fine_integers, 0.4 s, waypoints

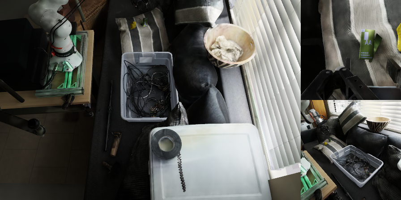R 484 482 -7, 24 -25 -94, -96 11 -28, 60. Camera 472 -891 1128, 2 45 -89, 100 -6 -1
48427,48190,-749,-20109,23241,-5513,5986

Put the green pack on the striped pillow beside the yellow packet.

46800,47130,-464,-20241,23427,-5227,5991
